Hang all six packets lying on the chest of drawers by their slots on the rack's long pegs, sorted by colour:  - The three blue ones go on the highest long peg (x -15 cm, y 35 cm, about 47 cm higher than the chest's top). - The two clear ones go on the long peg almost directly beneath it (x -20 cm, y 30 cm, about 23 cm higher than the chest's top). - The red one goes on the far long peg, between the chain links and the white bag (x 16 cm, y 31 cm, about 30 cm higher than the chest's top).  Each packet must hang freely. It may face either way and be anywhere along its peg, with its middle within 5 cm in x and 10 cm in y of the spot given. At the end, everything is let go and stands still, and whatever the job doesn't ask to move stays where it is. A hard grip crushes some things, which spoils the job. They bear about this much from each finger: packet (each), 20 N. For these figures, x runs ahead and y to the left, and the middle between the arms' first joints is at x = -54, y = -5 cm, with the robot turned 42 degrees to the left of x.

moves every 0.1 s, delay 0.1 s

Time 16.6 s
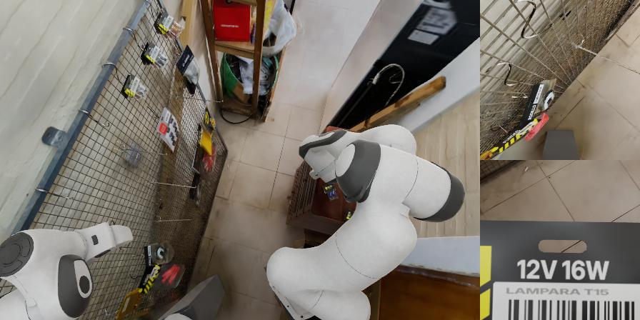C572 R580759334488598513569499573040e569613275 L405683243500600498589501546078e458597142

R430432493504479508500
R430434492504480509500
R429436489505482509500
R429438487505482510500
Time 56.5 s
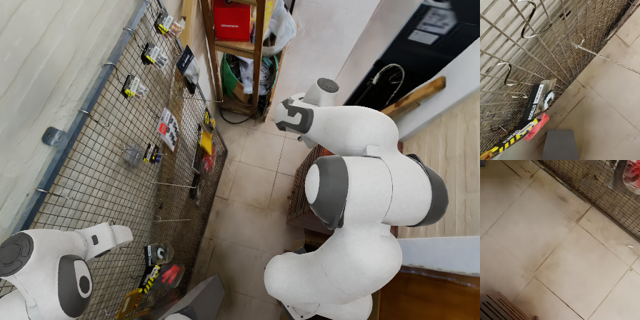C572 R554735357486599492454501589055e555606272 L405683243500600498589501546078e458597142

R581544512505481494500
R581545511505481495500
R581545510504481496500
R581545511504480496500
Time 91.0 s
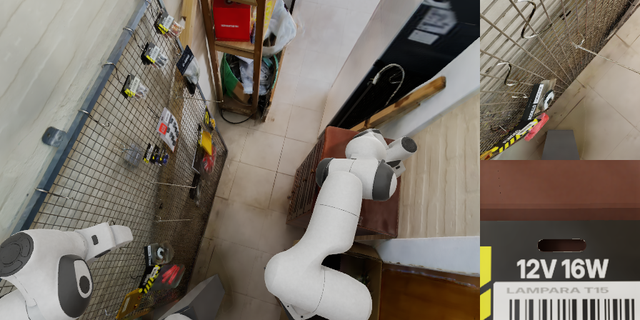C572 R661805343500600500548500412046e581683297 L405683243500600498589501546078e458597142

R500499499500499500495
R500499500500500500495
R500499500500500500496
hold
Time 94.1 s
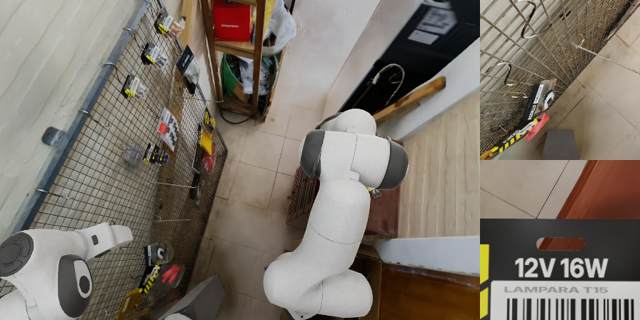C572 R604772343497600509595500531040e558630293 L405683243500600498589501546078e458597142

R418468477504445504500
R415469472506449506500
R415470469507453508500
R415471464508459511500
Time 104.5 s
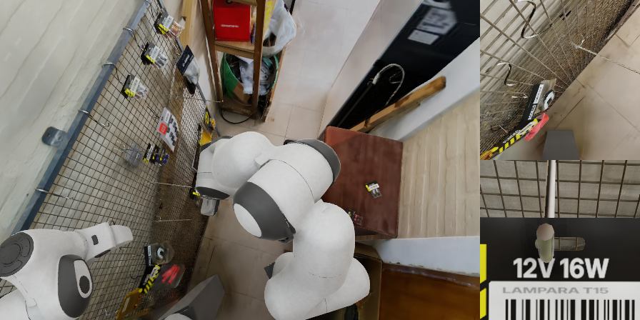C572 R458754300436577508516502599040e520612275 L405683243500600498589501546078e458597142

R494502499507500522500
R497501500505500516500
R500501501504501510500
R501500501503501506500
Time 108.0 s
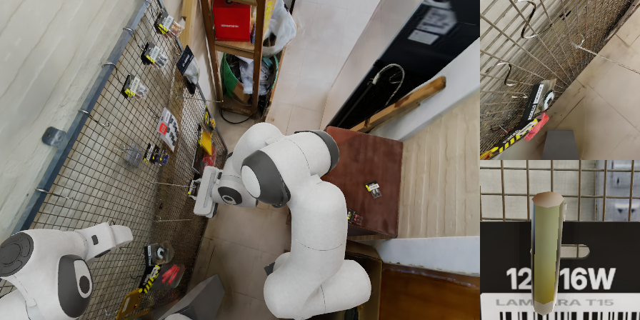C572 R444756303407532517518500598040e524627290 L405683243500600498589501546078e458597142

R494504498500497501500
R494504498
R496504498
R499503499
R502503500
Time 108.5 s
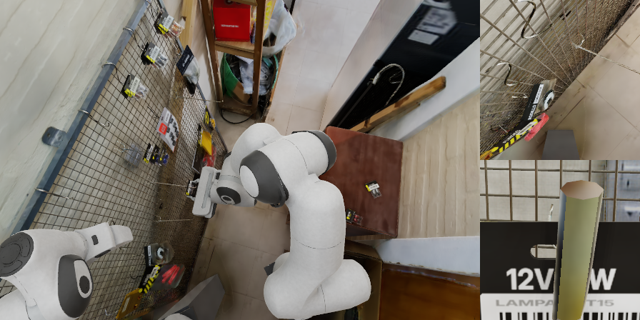C572 R442757302406531515516499599040e523628290 L405683243500600498589501546078e458597142

R503502501
R503500501
hold
hold
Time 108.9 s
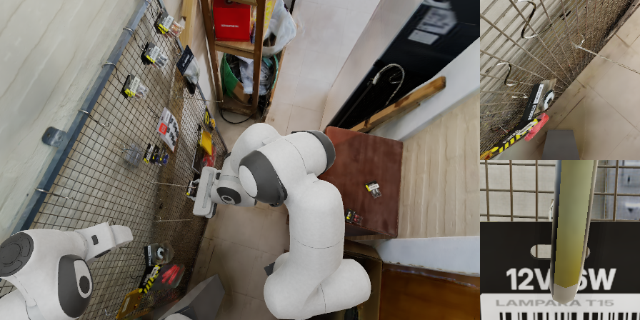C572 R443758302406531515516499599040e523628290 L405683243500600498589501546078e458597142

hold
hold
R500498500
R499497500
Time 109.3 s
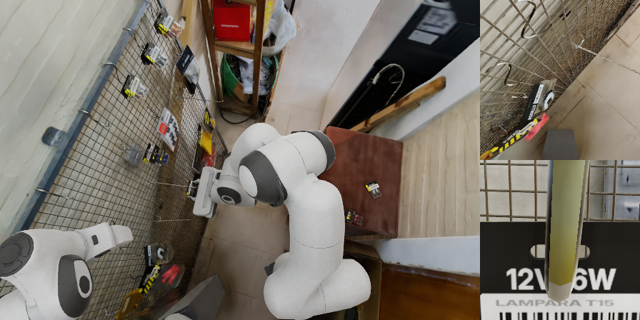C572 R443758303406531515516500599040e523628290 L405683243500600498589501546078e458597142

R498497500
R496498500
R494498501
R493498502
R493499502
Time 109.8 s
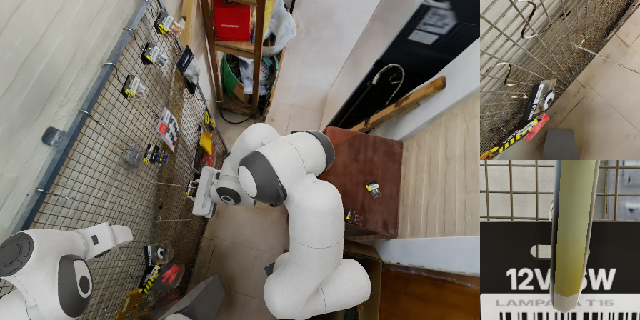C572 R442758302406531515516500599040e523628290 L405683243500600498589501546078e458597142

R493500502
R495501502
R496501502
R498501501
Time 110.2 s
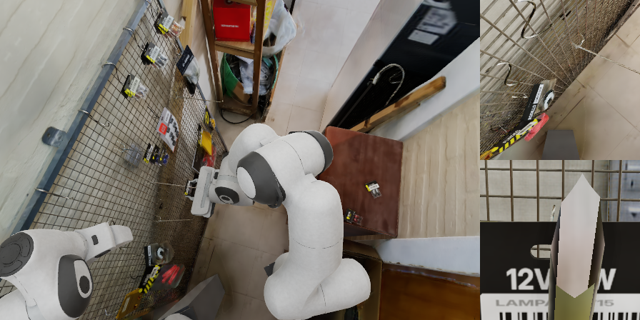C572 R441757303406530514515500599040e522628290 L405683243500600498589501546078e458597142

R498502501
R498502501
R498502501
R499502501
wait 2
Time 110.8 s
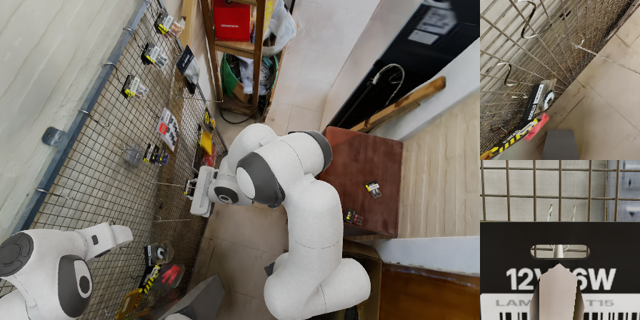C572 R440757303406531515516500599040e522628290 L405683243500600498589501546078e458597142

hold
hold
hold
hold
R500499500500500500516
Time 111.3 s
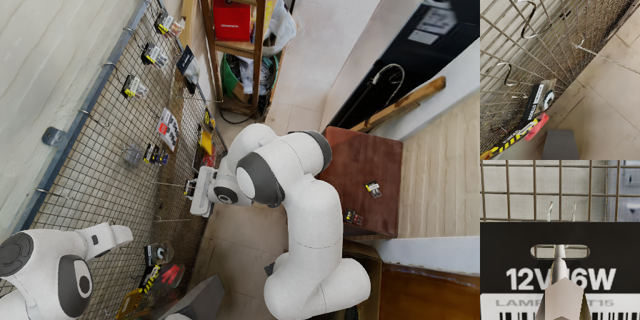C572 R440758303406532515516500599040e522629290 L405683243500600498589501546078e458597142

R500499500500500500516
R500499500500500500510
hold
hold
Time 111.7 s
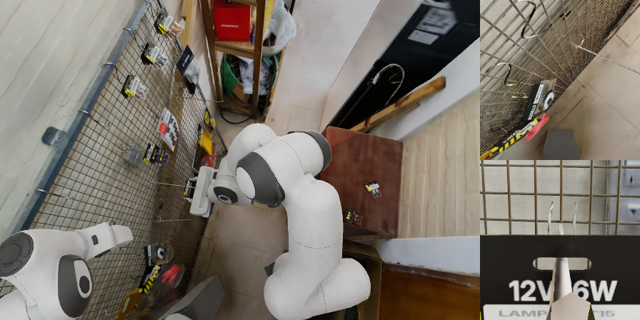C572 R440758303406532515516500599056e522629290 L405683243500600498589501546078e458597142

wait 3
R508498499
R514497498
R534492495
R552488491500500499500
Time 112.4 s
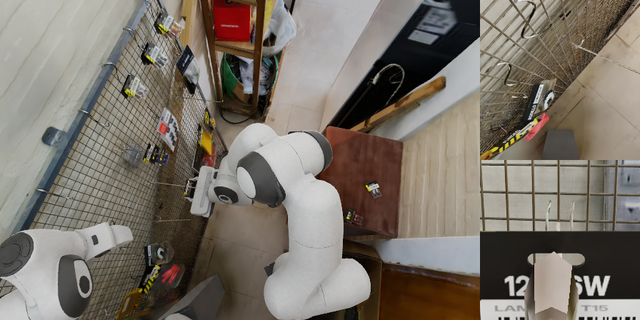C572 R441758303406532515516501599055e523628290 L405683243500600498589501546078e458597142

R571484491500500494500
R584481492500500490500
R592481495498501482500
R596482498495502476500
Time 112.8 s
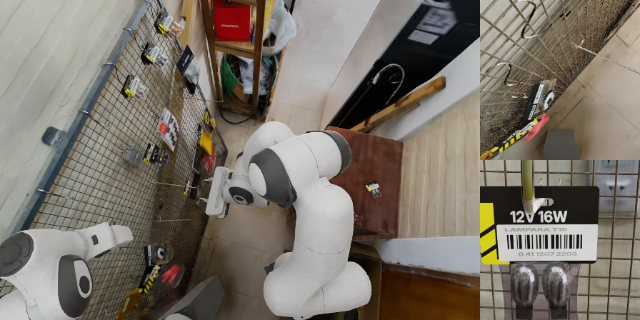C572 R463758303411542517518500598055e530621286 L405683243500600498589501546078e458597142

R596482500493503472500
R594482502493503470500
R593483503492504469500
R592485503492504470500
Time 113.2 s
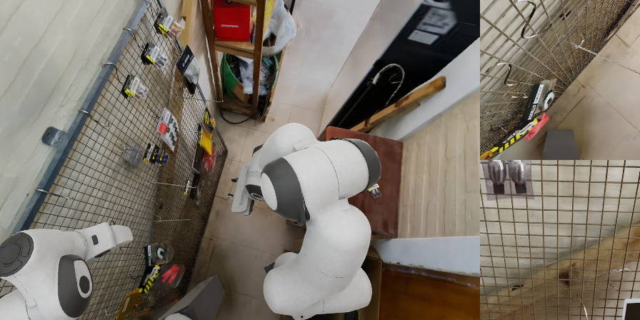C572 R493757305430570516522500598055e535610277 L405683243500600498589501546078e458597142

R592488502492506471500
R592491501492507473500
R592495500491508476500
R591498499491509478500
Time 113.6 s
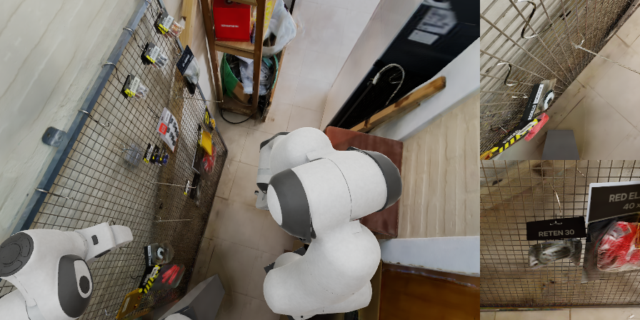C572 R518756308454588514527499596055e537605271 L405683243500600498589501546078e458597142

R591502499492511481500
R590504498492512482500
R590508497492513485500
R589513496492514487500
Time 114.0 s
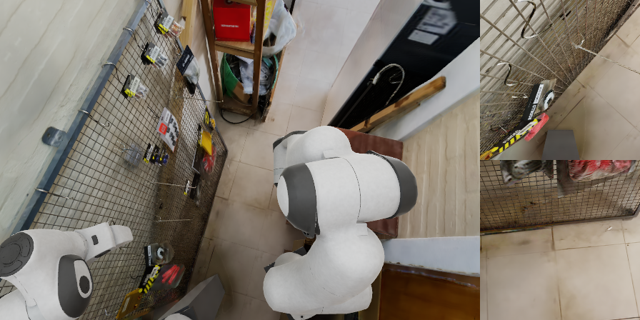C572 R546756309476596511537499593055e542605272 L405683243500600498589501546078e458597142

R589517495492516490500
R589520497493517492500
R589523498494518494500
R589526498495519495500
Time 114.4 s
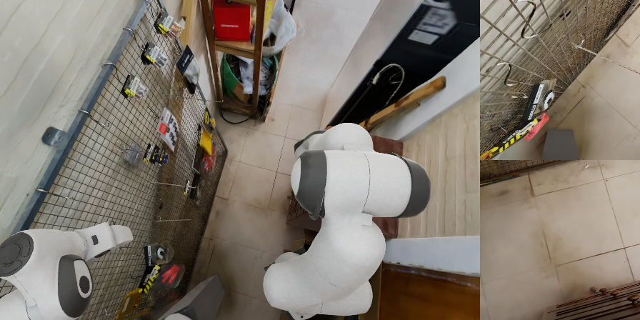C572 R577760308490599508553499585055e551609277 L405683243500600498589501546078e458597142

R589528498495519497500
R588529498496520498500
R588530498496520499500
R588530499497520500500
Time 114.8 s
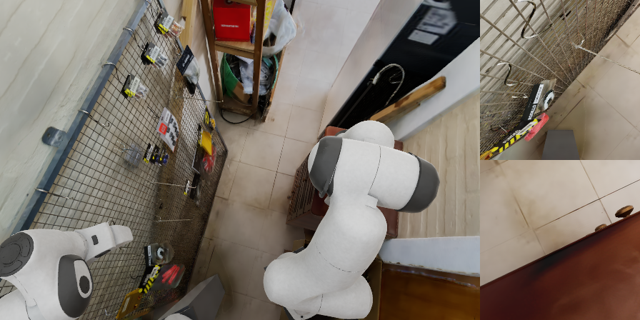C572 R604766307496600506569498573055e561618283 L405683243500600498589501546078e458597142

R588530499496520500500
R588530500496520500500e529549525
R589530500496520500500
R589530500496520500500
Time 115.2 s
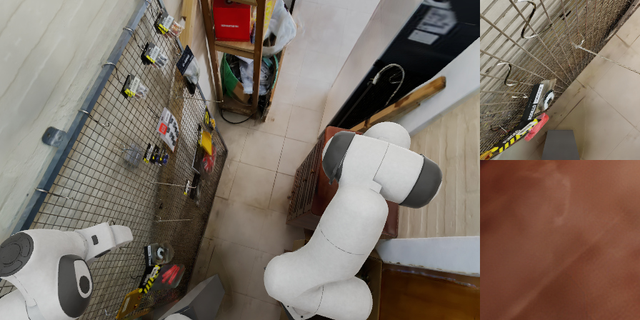C572 R631772306499600505582498557055e571629289 L405683243500600498589501546078e458597142

R585536500496519500500
R580541501496518501500
R561551503496513501500
R544559505496509501500
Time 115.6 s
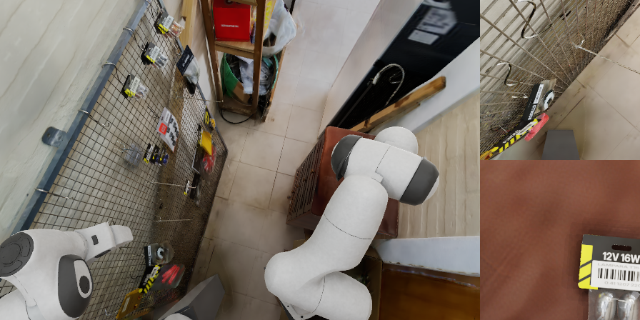C572 R652780305500600503591498542055e579642292 L405683243500600498589501546078e458597142

R526553507496505501500
R513544508497502501500
R507527509
R505513508
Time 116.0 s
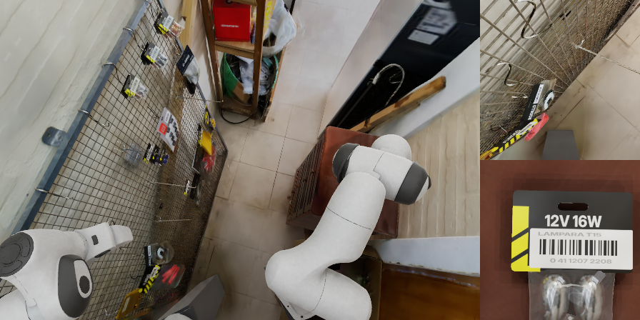C572 R659795305500600500593500537055e584657294 L405683243500600498589501546078e458597142

R506502506
R505497505
R504496503
R503497502
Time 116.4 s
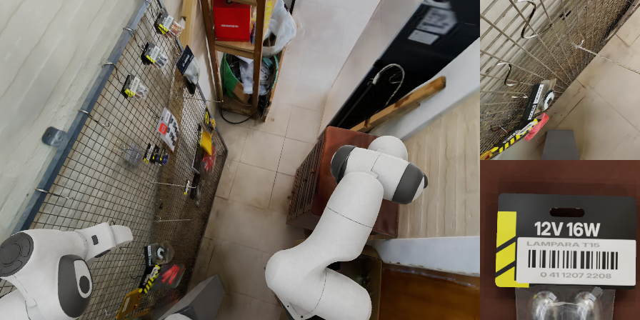C572 R660797306501600500593499537055e585661294 L405683243500600498589501546078e458597142

R502497501
R501498500
R501498500
hold
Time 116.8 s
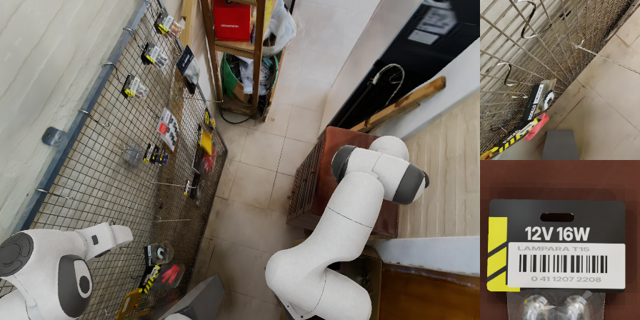C572 R660797307500600500593500536055e585661294 L405683243500600498589501546078e458597142

hold
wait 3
R497503503
R495508507500501500500
R495512508
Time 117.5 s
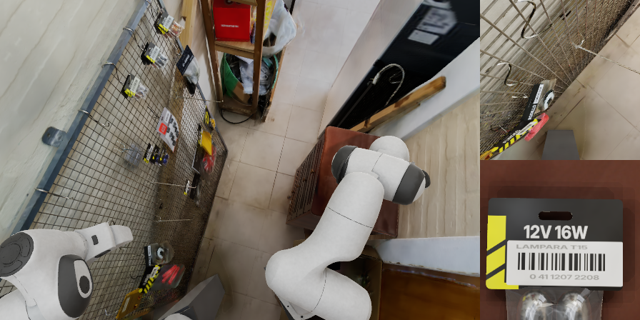C572 R661797307499600500593501536055e585661294 L405683243500600498589501546078e458597142

R495516508
R496518506
R497518504
R498516504
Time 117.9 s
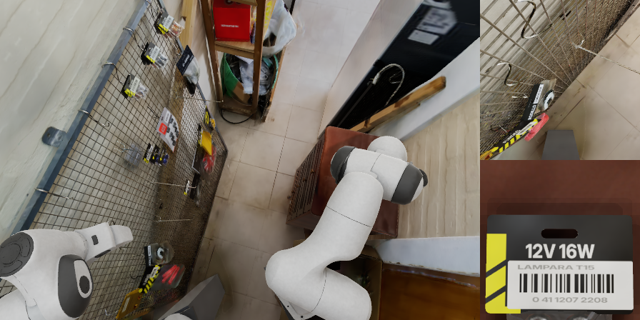C572 R659799309498600500593502535055e585662295 L405683243500600498589501546078e458597142

R499515503
R500515503
R500514503
R500511503
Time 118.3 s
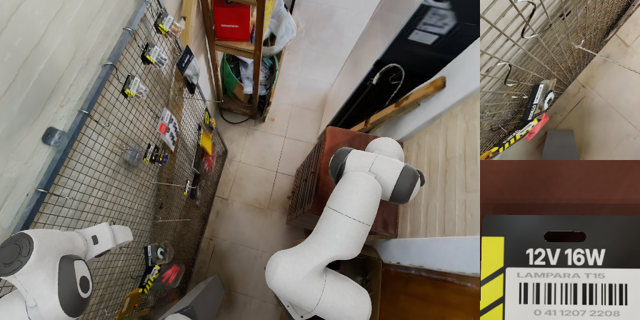C572 R659802309498600499593502536055e585665295 L405683243500600498589501546078e458597142

R501509503
R501507502
R501506502
R501505502
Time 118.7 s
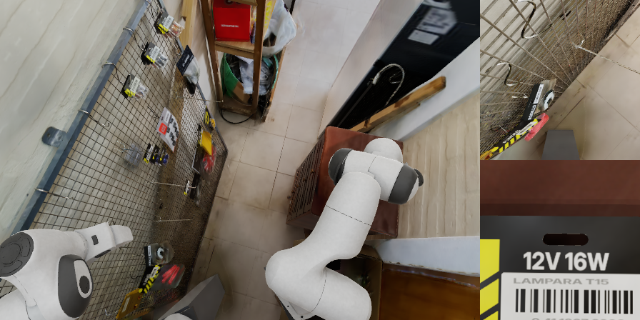C572 R659804309498600499593502536055e585667295 L405683243500600498589501546078e458597142

R501505502
R501505501501501498495
R501504501501501498495
R501502500501501499495
R501501500501501499495
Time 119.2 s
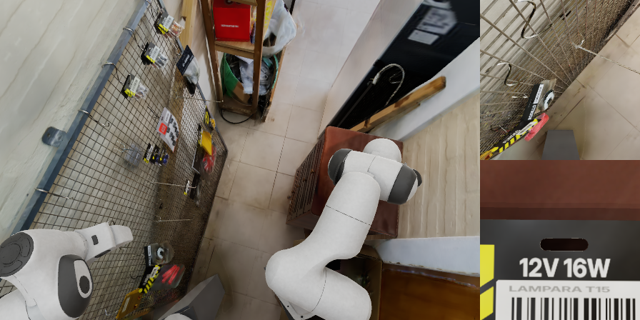C572 R659805309499600500594501535048e585668295 L405683243500600498589501546078e458597142

R501499500501501500495
R501499500500500500496
hold
hold
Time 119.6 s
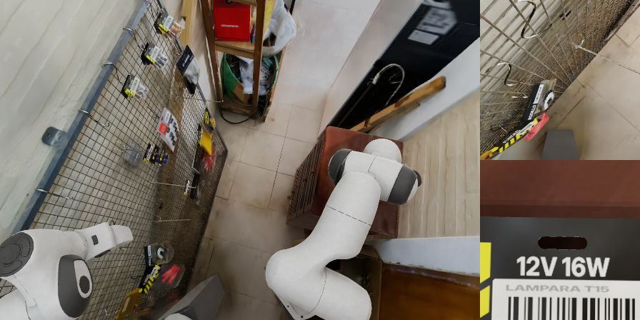C572 R659805309500600500594500535041e586668295 L405683243500600498589501546078e458597142

R499499500500499500508
hold
hold
hold
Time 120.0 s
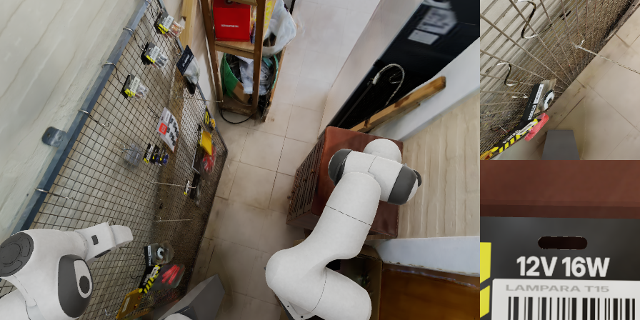C572 R659805309500600500594500535040e586668295 L405683243500600498589501546078e458597142

hold
hold
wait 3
R498493500
R497486500
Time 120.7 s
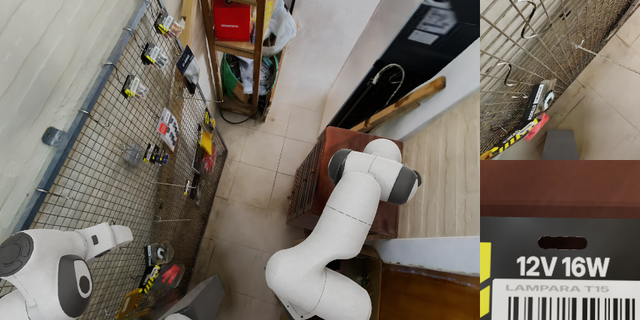C572 R659805309500600500594500535040e585667295 L405683243500600498589501546078e458597142

R491468502
R485451502
R467437503500495501500
R450429503500491501500
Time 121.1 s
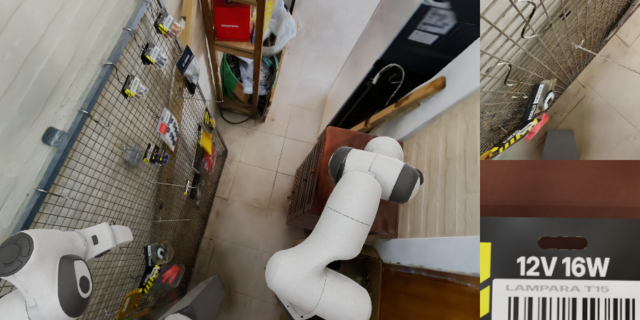C572 R658797311501600501593499536040e582660295 L405683243500600498589501546078e458597142

R429435502501486502500
R414444500501483502500
R406453498501481503500
R403459497501480503500
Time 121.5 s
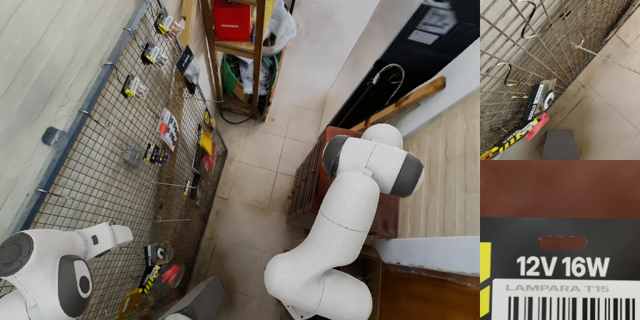C572 R638782315499600503586499551040e572642295 L405683243500600498589501546078e458597142

R406461497501480503500
R409461497502480503500
R411461498502480503500
R412460498503480503500
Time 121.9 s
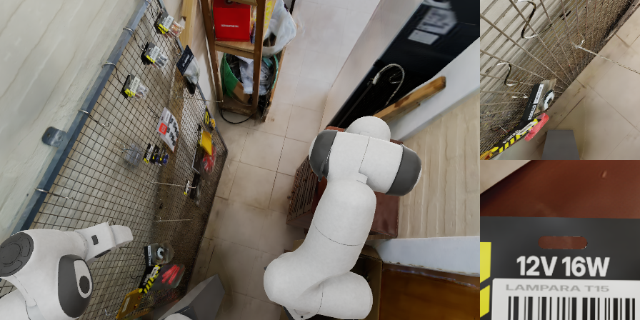C572 R614775317496600504574500567040e562629292 L405683243500600498589501546078e458597142

R413461498503480503500
R413461498502480503500
R413463495502481503500
R413464493502482503500
